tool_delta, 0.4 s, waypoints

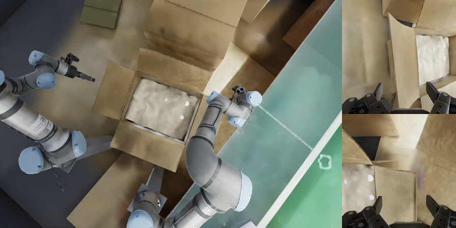R 356 1096 150, -17 99 3, 93 17 -34, 87. L -531 1061 317, 49 87 -9, 80 -49 -34, 88. Camera 952, 0 100 8, 100 0 0

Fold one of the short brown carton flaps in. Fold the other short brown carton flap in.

R500500500500500500501 L451494582490495496500
